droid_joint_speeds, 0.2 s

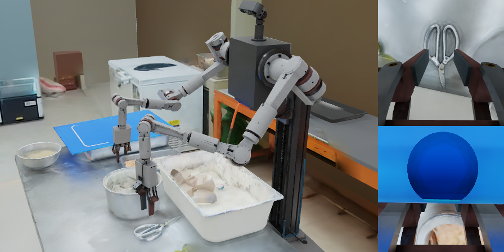R joints 146 -85 -116 -53 13 106 95, 597 -289 16, 3 -19 -98, -99 -16 0, 30. L joints -133 -78 123 -75 -31 106 -48, 629 373 105, 0 0 -100, 34 -94 0, 40. Camera 943 1677 915, -32 -88 -34, -94 34 0

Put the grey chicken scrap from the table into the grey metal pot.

[0.02, 0.00, 0.01, 0.00, 0.02, 0.01, -0.02, 0.66, 0.00, 0.00, 0.00, 0.00, 0.00, 0.00, 0.00, 0.48]
